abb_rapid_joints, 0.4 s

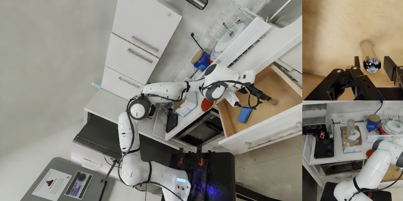R joints -28 58 -13 -94 21 154 5, 506 -435 -83, 3 -4 -100, 86 51 0, 43. Camera -15 -772 544, 50 85 -15, 30 -34 -89
MoveAbsJ [-28.0,57.9,-12.9,-93.8,20.5,153.7,5.5], vmax, fine, tool0;
g_MoveTo 43.4;

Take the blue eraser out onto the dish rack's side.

MoveAbsJ [-27.6,56.2,-13.3,-94.9,20.3,153.0,5.6], vmax, fine, tool0;
g_MoveTo 83.8;
